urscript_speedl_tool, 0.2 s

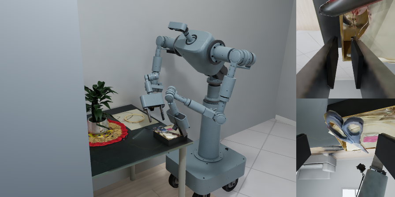R 59 757 1667, 23 76 -60, 93 0 36, 87. L 230 820 1578, 35 90 25, -57 0 82, 16. Camera 873, 0 34 94, 100 0 0

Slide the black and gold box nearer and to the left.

speedl(in_tool([0.000, 0.000, 0.000, 0.00, 0.00, 0.00]), a=5) # right
rq_move(5) # right
speedl(in_tool([-0.002, 0.016, 0.022, 0.00, 0.00, 0.00]), a=5) # left
rq_move(213) # left
